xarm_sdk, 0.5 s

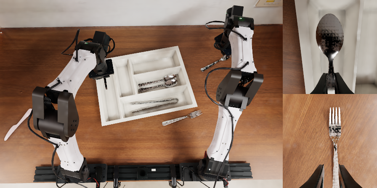R 529 -390 102, 18 -25 -95, -89 -45 -5, 18. L 409 169 104, 13 3 -99, 19 -98 0, 10. Camera 23 4 882, 35 0 -94, -1 -100 0
right.set_servo_cartesian([529.2, -389.8, 102.5, -176.9, -17.7, -64.4])
right.set_gripper_position(167)
left.set_servo_cartesian([408.8, 169.3, 104.2, -179.9, -7.9, 11.0])
left.set_gripper_position(88)

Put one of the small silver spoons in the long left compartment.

right.set_servo_cartesian([526.8, -390.2, 99.1, -177.3, -17.2, -63.4])
right.set_gripper_position(174)
left.set_servo_cartesian([413.6, 165.0, 111.0, -180.1, -9.2, 10.4])
left.set_gripper_position(0)
